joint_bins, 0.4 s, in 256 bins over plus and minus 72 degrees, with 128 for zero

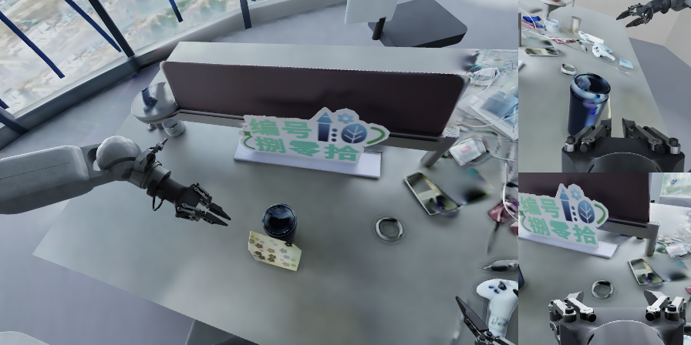R joints 83 -74 -85 116 4 -28 -80, 289 -457 221, 76 30 -58, 38 -93 2, 89. L joints 15 -31 47 -98 -49 8 53, 324 39 170, -16 -89 -43, -96 3 29, 18. Camera 192 -167 704, 45 26 -86, 27 -95 -15

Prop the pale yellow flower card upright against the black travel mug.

128 128 128 128 128 128 128 255 130 133 120 127 128 130 135 51
